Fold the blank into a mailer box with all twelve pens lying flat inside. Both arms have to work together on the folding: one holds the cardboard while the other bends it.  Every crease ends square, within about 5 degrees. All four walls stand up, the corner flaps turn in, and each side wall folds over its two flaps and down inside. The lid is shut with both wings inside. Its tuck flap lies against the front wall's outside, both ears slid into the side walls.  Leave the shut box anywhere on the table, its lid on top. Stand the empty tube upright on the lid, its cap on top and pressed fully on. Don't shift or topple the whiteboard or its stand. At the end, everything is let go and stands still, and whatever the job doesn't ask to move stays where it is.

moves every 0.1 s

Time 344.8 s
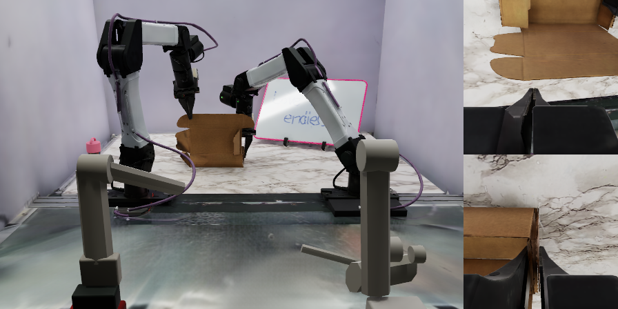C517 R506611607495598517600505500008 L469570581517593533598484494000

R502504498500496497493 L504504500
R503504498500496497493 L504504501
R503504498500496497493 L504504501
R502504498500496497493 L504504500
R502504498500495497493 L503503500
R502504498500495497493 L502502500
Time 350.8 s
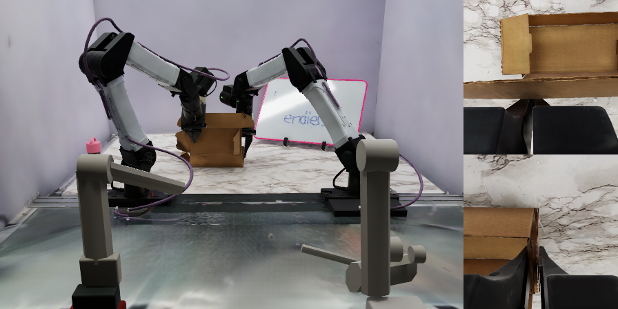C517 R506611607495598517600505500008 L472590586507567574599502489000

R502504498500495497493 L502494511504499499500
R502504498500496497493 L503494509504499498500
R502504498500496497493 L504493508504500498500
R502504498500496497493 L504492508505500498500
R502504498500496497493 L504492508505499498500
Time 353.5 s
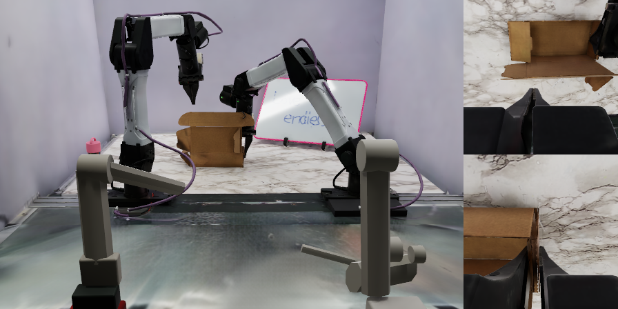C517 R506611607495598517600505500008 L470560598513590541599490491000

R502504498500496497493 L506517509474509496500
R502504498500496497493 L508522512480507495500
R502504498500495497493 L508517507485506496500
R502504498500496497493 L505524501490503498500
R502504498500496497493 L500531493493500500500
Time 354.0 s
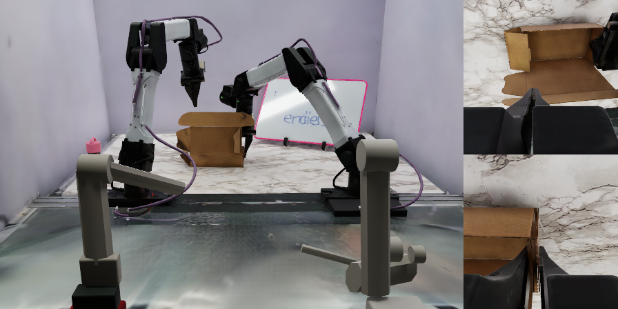C517 R506611607495598517600505500008 L471566607515595528599487490000

R503504498500496497493 L500528489494500500500
R503504498500496497493 L501519483495500500500
R502504498500496497493 L502504480
R502504498500495497493 L502497475
R502504498500496497493 L502495473
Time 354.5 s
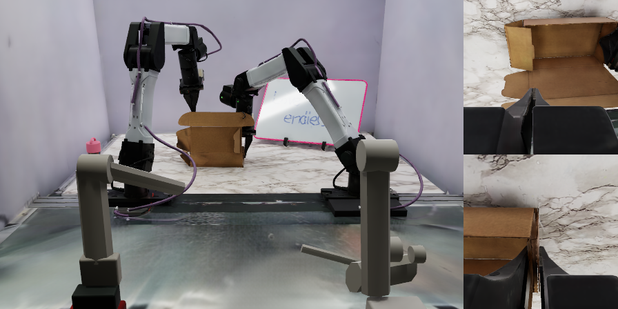C517 R506611607495598517600505500008 L469570604514596526599488492000

R502504498500496497493 L503497477498500498500
R502504498500496497493 L504501478496501498500
R503504498500496497493 L505505477495501499500
R502504498500496497493 L505505478495501499500
R502504498500496497493 L505505477495501499500
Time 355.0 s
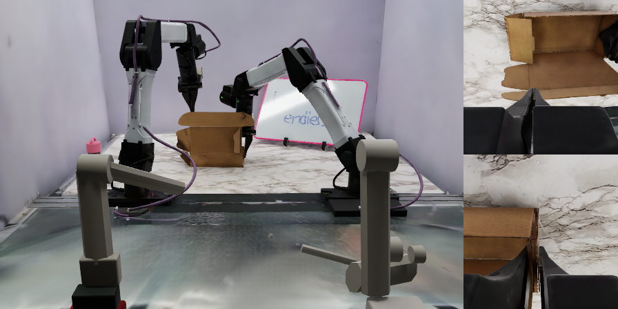C517 R506611607495598517600505500008 L469569601514595527599487492000

R502504498500496497493 L505504477496501499500
R503504498500496497493 L505504479496501499500
R502504498500496497493 L505505480496502499500
R502504498500496497493 L505505482495502499500
R502504498500496497493 L504506484495501499500
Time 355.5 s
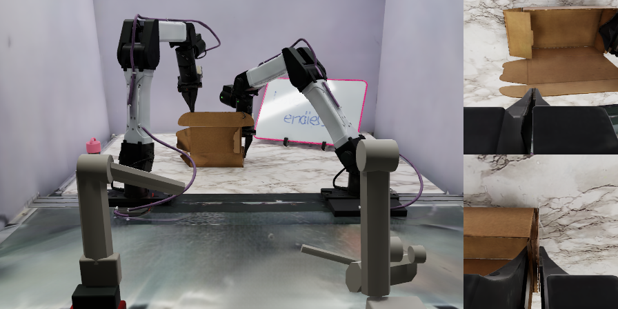C517 R506611607495598517600505500008 L469568598515595528599487492000

R502504498500496497493 L504506485495501499500
R503504498500496497493 L504506485495501499500
R503504498500496497493 L504506485495501499500
R503504498500496497493 L504506485495501499500
R502504498500496497493 L504506486495502499500
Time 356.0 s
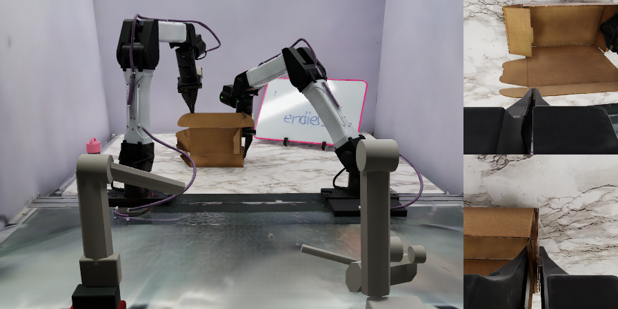C517 R506611607495598517600505500008 L469569597514595527599487492000

R502504498500496497493 L504504490496501499500
R502504498500496497493 L503502493497501499500
R502504498500496497493 L501501495
R502504498500496497493 L501501496
R503504498500496497493 L500501497
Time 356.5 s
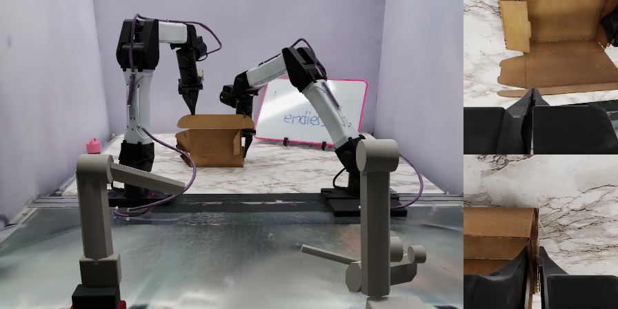C517 R506611607495598517600505500008 L470570595515596525599487492000

R502504498500496497493
R502504498500496497493
R502504498500496497493
R503504498500496497493
R503504498500496497493
R502504498500496497493 L499490502503500501500
R502504498500496497493 L499480502505499502500
R502504498500496497493 L498475495513496503500
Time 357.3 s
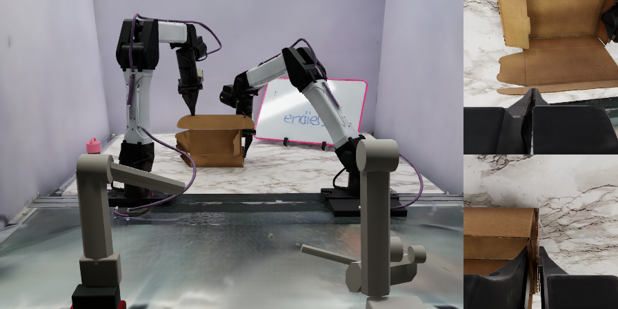C517 R506611607495598517600505500008 L470569594515596524599486491000

R502504498500496497493 L499471489520493504500
R502504498500496497493 L501483485527492502500
R502504498500496497493 L504497488531492500500
R503504498500496497493 L506517501533491499500
R503504498500496497493 L508527514534491498500
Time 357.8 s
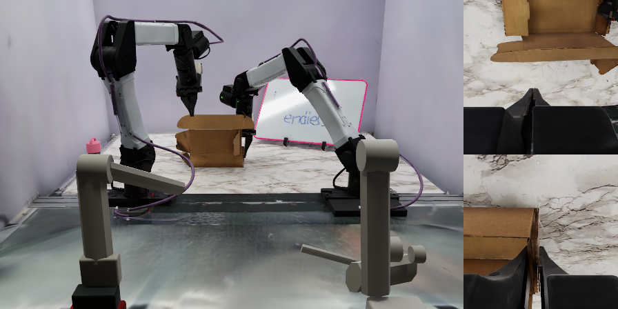C517 R506611607495598517600505500008 L470569579513587547599490490000

R502504498500496497493 L508528523535491499500
R502504498500496497493 L506524527535492500500
R502504498500496497493 L508512534537493500500
R503504498500496497493 L510504539539495501500
R502504498500496497493 L507502534528496501500
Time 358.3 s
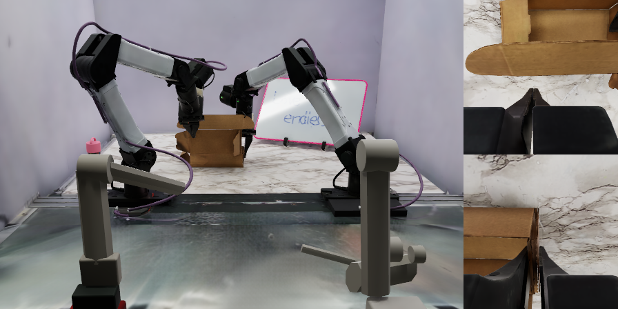C517 R506611607495598517600505500008 L472585579510570571599497489000

R502504498500496497493 L504502526518497501500
R502504498500496497493 L501500519509497501500
R502504498500496497493 L499504513504498502500
R502504498500496497493 L497508509501498504500
R503504498500496497493 L497508508501498504500
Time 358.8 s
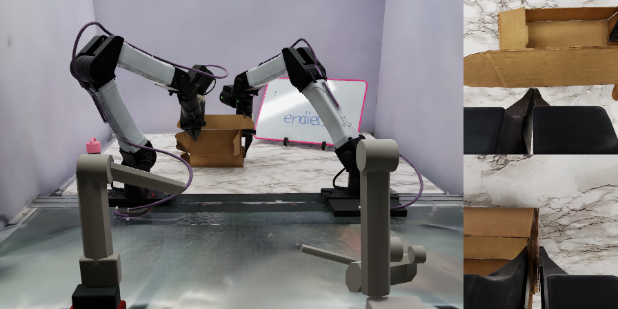C517 R506611607495598517600505500008 L472588581510565575599498488000

R503504498500496497493 L498504512502498503500
R503504498500496497493 L499501515502498502500
R502504498500496497493 L499499515503498501500
R502504498500496497493 L500498516503498501500
R502504498500496497493 L502496517504499500500
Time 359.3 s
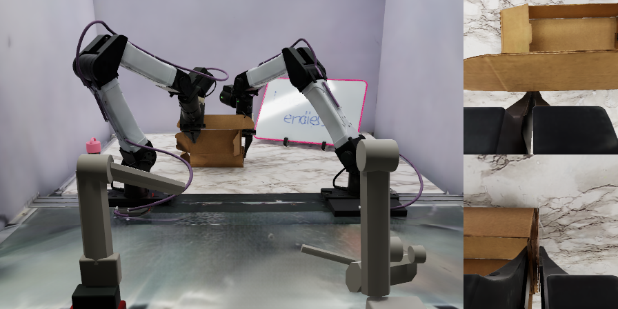C517 R506611607495598517600505500008 L472589582508567574599500489000

R502504498500496497493 L502496518504499500500
R502504498500496497493 L503495519504499500500
R502504498500496497493 L503494518504499500500
R503504498500496497493 L504493517504499499500
R503504498500496497493 L504492517504499499500
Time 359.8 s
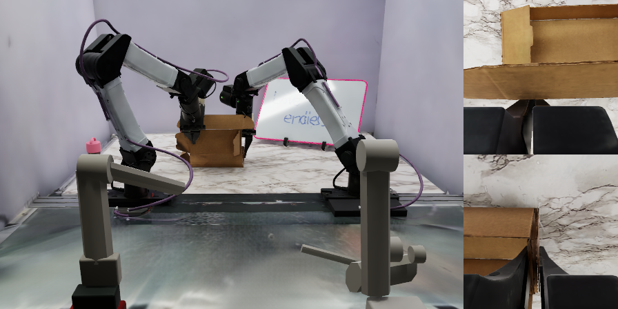C517 R506611607495598517600505500008 L471591583507567574599501489000

R502504498500496497493 L504491516505499499500
R502504498500496497493 L504490516505499499500
R502504498500496497493 L504490516505499499500
R503504498500496497493 L504490515505499499500
R502504498500496497493 L504490514505499499500
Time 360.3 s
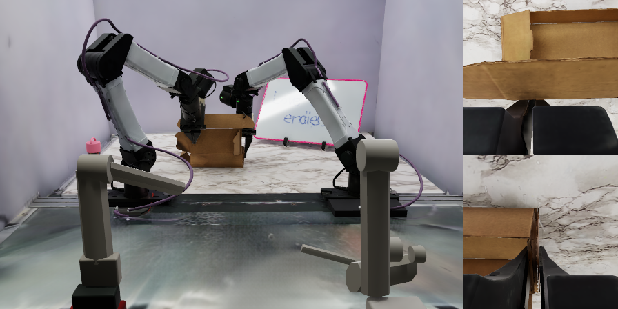C517 R506611607495598517600505500008 L472590585507567574599501489000

R502504498500496497493 L504491510504499499500
R502504498500496497493 L502494507503499499500
R502504498500496497493 L499497503
R503504498500496497493 L497500501
R502504498500496497493 L497501500
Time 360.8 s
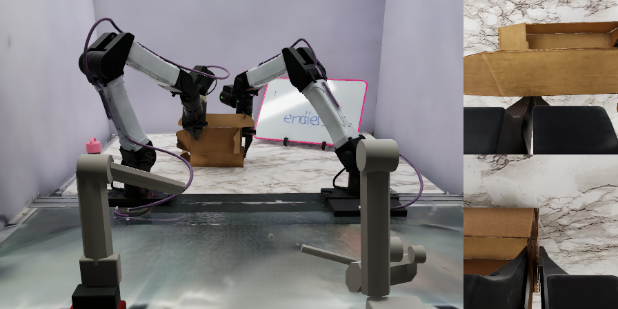C517 R506611607495598517600505500008 L473588587509564576599500489000

R503504498501496497493 L497501499
R502504498500496497493 L498501499
R502504498500496497493 L498501499
R503504498500496497493 L499501499
R503504498500496497493 L499501498
